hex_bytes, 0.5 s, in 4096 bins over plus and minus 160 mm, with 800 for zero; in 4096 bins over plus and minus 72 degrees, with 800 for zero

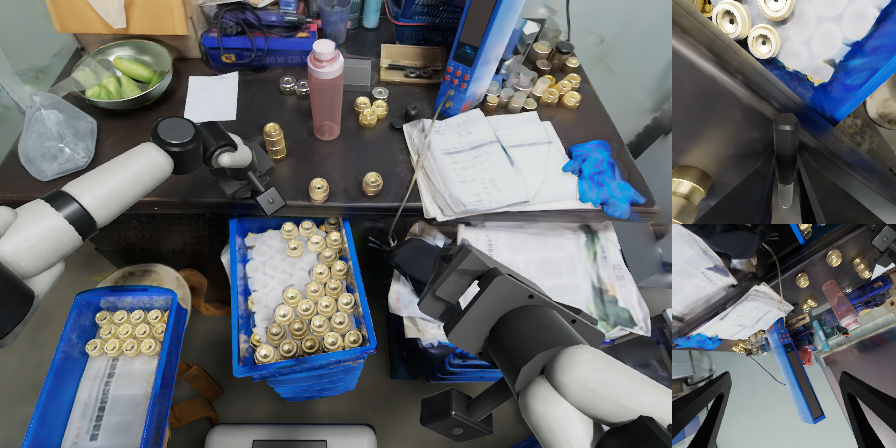R 144 332 138, 1 63 77, -86 -38 33, 89. L -168 605 447, -3 98 17, -77 9 -63, 16. Camera 619, 1 86 52, 100 -1 0

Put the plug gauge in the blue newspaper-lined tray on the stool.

800800800800800800020859AF15FD7C082369EFFF
